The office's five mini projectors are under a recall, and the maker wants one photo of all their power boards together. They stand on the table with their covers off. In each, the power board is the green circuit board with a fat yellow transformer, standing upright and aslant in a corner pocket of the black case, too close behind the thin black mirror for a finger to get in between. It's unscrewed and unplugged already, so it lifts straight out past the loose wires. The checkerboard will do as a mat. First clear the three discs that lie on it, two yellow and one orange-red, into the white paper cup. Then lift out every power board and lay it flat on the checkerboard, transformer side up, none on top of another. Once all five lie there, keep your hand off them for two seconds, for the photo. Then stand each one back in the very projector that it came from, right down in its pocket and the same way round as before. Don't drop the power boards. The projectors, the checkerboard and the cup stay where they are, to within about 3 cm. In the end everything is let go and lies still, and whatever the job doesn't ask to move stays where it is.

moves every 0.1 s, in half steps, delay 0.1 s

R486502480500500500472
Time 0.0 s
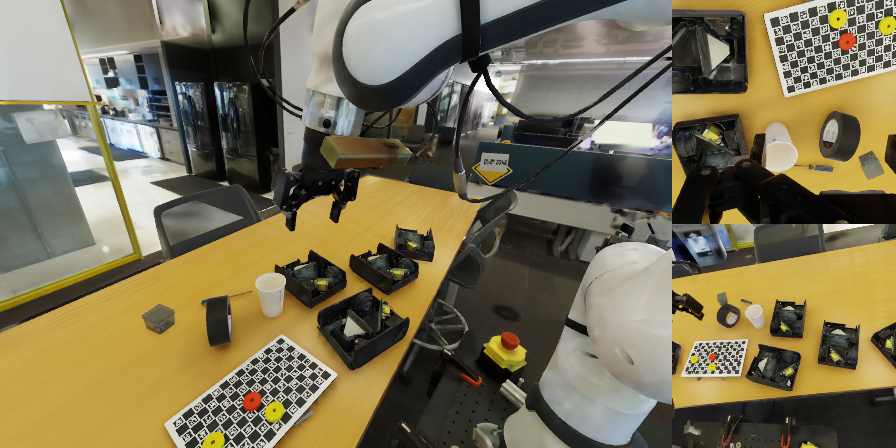C524 R490553361484598509419492442084e608474301

R471506462499500498472
R458522443499500496475
R448536434496500495485
R443544436494500496495
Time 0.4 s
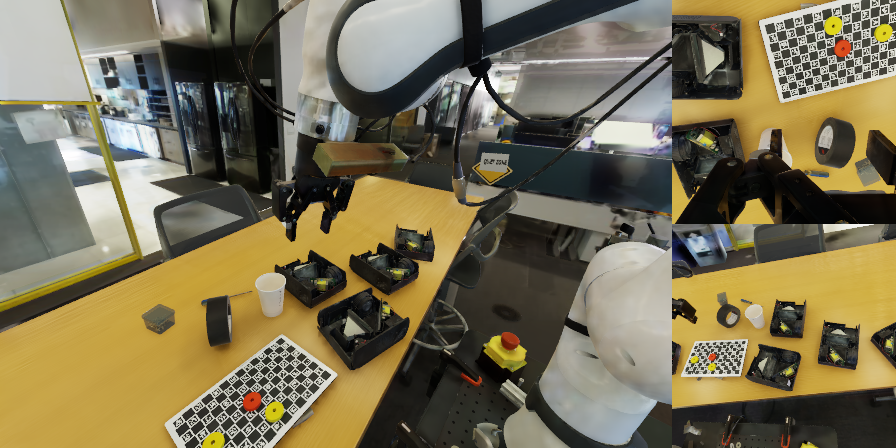C524 R488555356486599508420493441059e606474301

R443556444494500496500
R446564452494502496500
R448570457494502496500
R453576464494502496500
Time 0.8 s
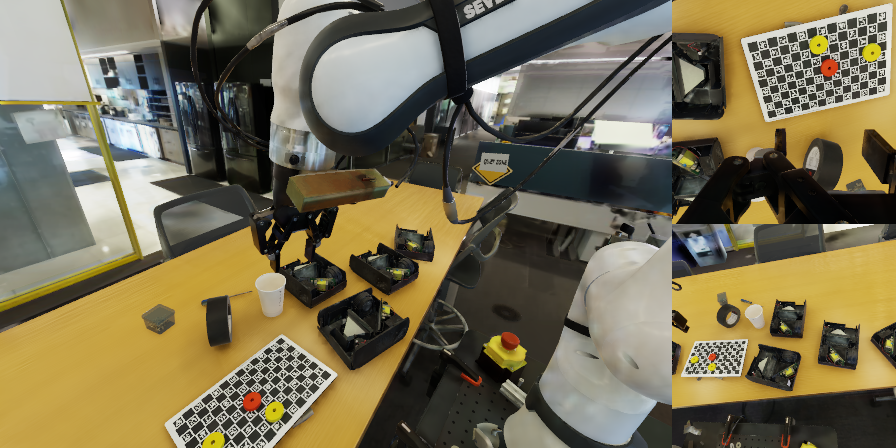C524 R482564346489599506420495440056e601473304

R459582468496500495500
R462584471495500493500
R468588476497500492500
R471592479498500494500
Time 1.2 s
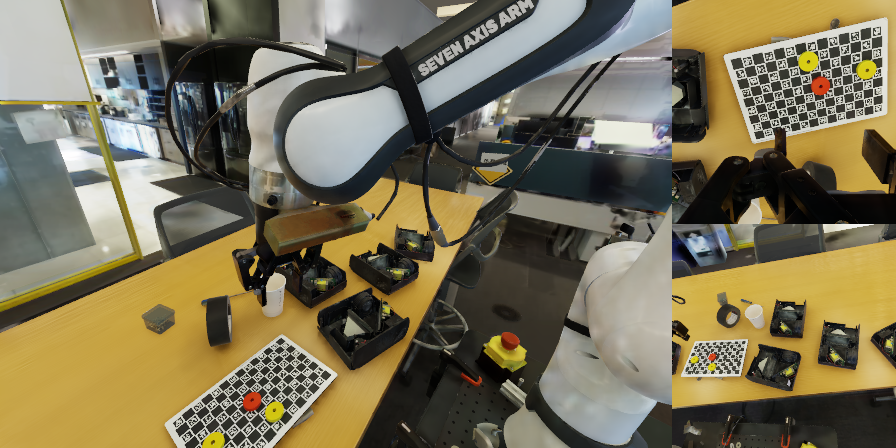C524 R478576341493600502420496440056e593473309

R472592482498500494500
R476594485498500494500
R478596487498500494500
R481596488498500494500
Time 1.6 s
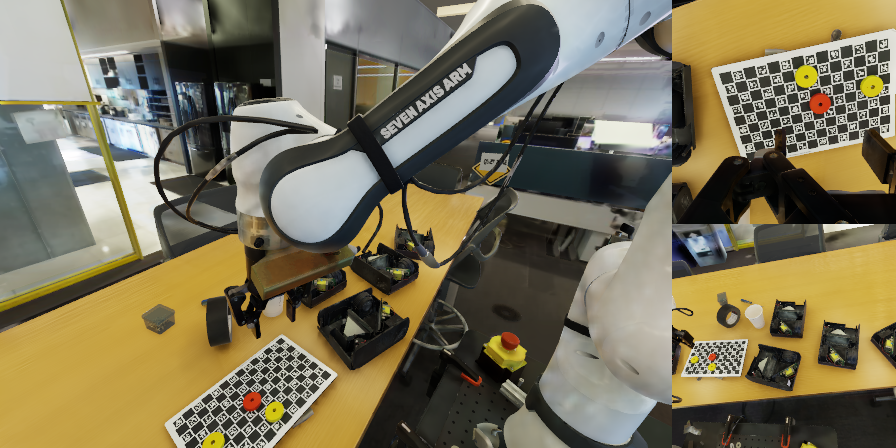C524 R475590338497600500421498439056e583473316

R481598490496500495500
R482598492496500495500
R482598492496500495500
R483596494498500494500
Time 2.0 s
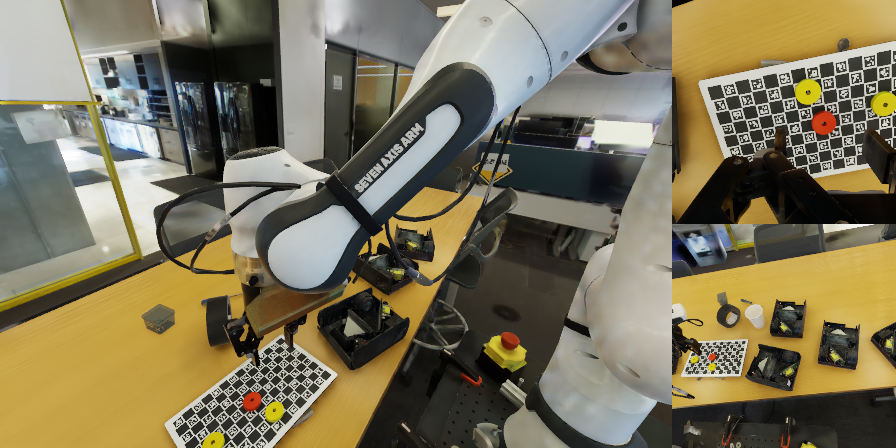C524 R474605336501600498421499438056e574476323

R483588495499500496500
R480574499499500496500
R479562501
R478544504499502498500
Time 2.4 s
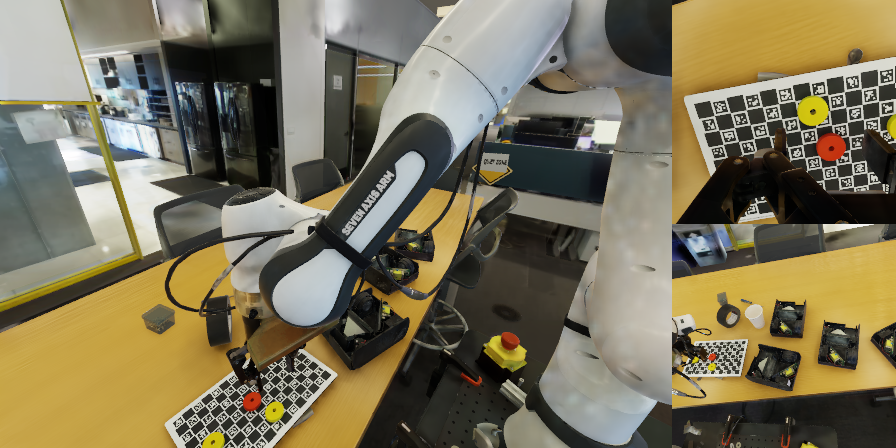C524 R475618335505600496422501437056e566480330

R481536505
R481530507
R483524506
R483522506
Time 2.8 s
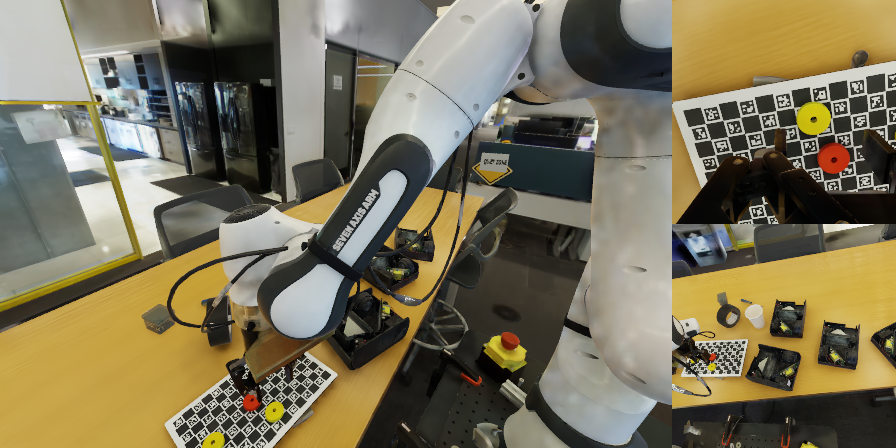C524 R474624334506600495422501437056e561483333

R485520505
R486520507
R486520507503500501500
R486516507
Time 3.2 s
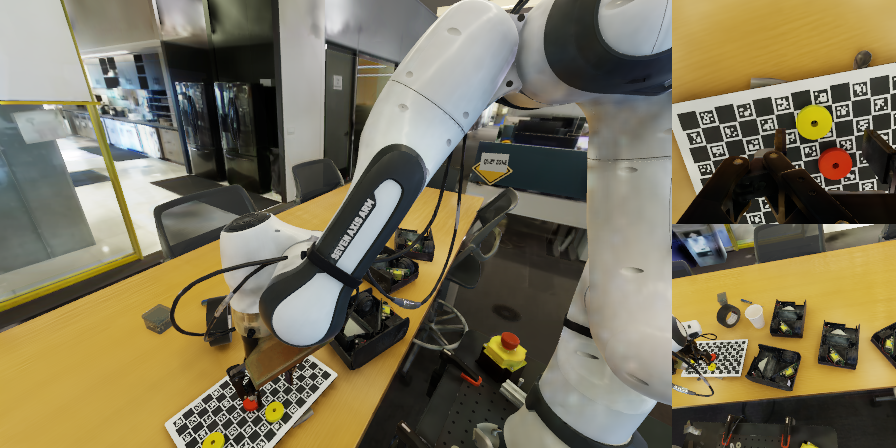C524 R474627334506600495422501437056e559484334

R486510507
R484504508
R486502507
R486500509
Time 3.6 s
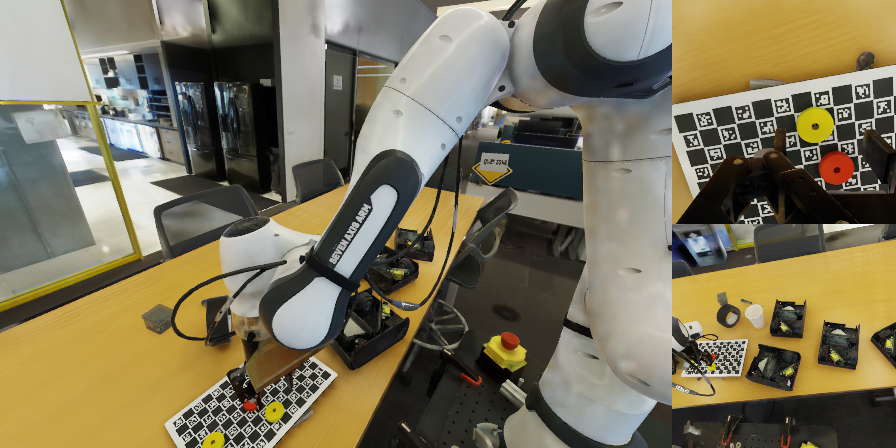C524 R474629334507600494422502437056e558485335

R486500509
R489500506
R492502503
R496502501
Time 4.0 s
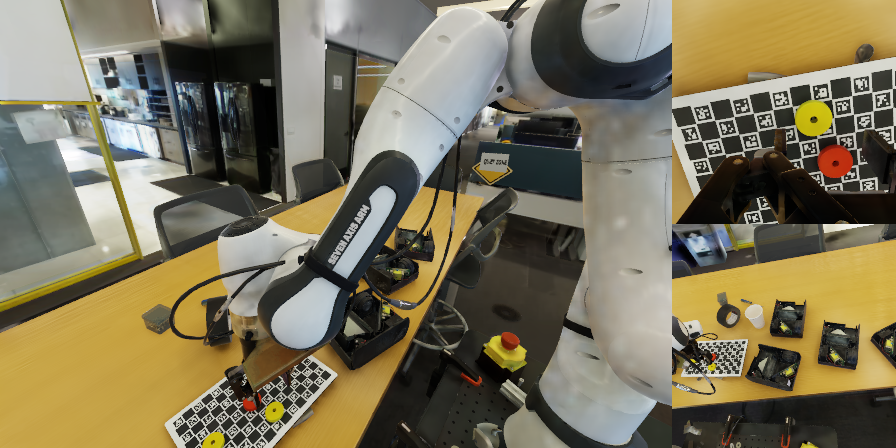C524 R473628335506600495422502437056e557485335

hold
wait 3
R500508500
R498516501
R498528501
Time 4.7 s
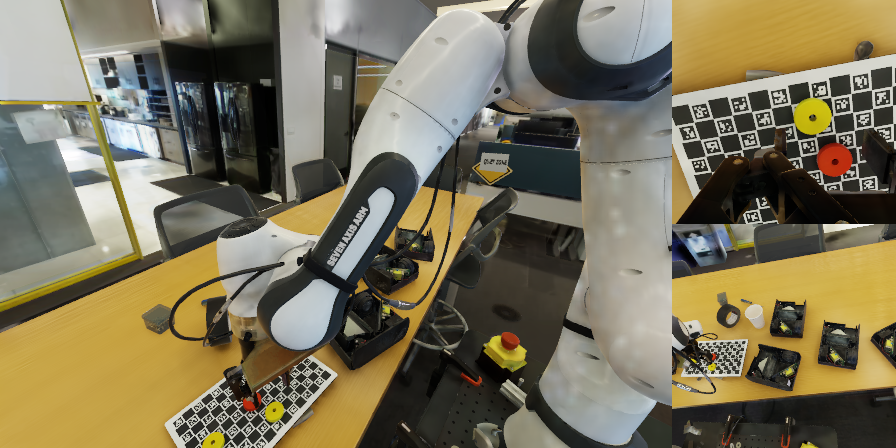C524 R472629335506600496422502438056e557486335

R498538501
R498542501
R498540501
R497536499
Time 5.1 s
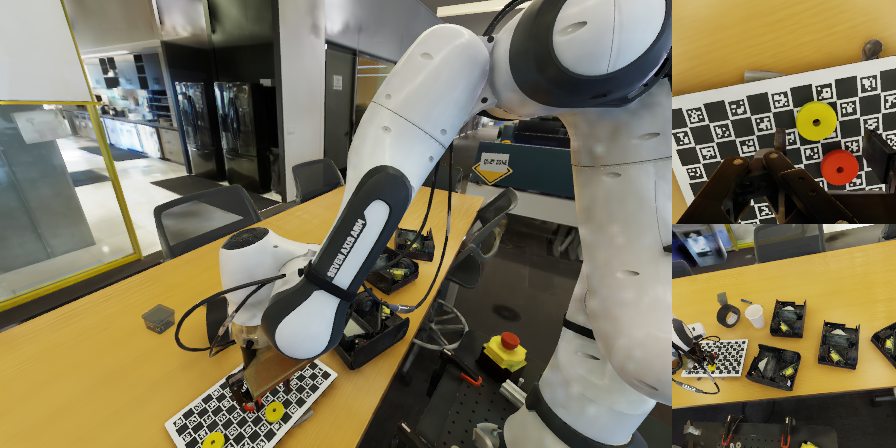C524 R472634336506600496422502437056e554488337

R497532499
R497520499
R499518498
R499516498
